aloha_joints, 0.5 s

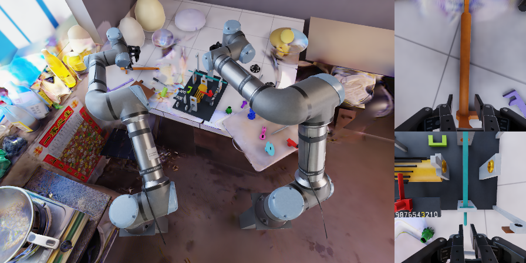R joints -67 -123 -74 -73 90 -40, 702 -157 153, 1 -1 -100, 89 -46 1, 15. L joints -74 -154 -38 -64 87 108, 929 428 38, 24 2 -97, -97 4 -24, 40. Camera -122 18 1068, 47 0 -89, -4 -100 -2
[-1.285, -2.690, -0.671, -1.115, 1.526, 1.885, 0.46, -1.166, -2.140, -1.291, -1.277, 1.565, -0.698, 0.18]

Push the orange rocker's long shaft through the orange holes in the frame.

[-1.285, -2.721, -0.657, -1.101, 1.525, 1.885, 0.45, -1.166, -2.140, -1.291, -1.277, 1.565, -0.698, 0.18]
